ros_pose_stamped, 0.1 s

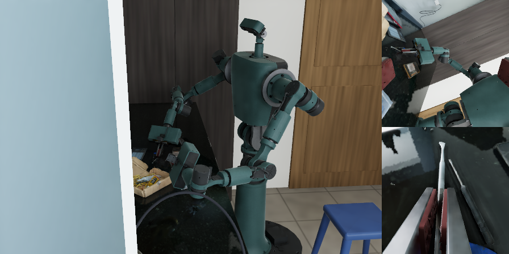R 459 -109 15, 47 56 -68, 77 -64 0, 4. L 498 296 202, -7 -99 10, -37 12 92, 85. Camera 945 1678 831, -32 -88 -34, -94 34 0
right_pose: {position: {x: 0.4592, y: -0.1095, z: 0.0147}, orientation: {x: -0.831, y: -0.390, z: -0.360, w: 0.168}}
right_gripper: {position: 0.0043}
left_pose: {position: {x: 0.4984, y: 0.2963, z: 0.2024}, orientation: {x: 0.653, y: -0.153, z: 0.115, w: 0.733}}
left_gripper: {position: 0.0853}

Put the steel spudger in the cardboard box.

right_pose: {position: {x: 0.4580, y: -0.1095, z: 0.0130}, orientation: {x: -0.831, y: -0.390, z: -0.361, w: 0.168}}
right_gripper: {position: 0.0000}
left_gripper: {position: 0.0860}
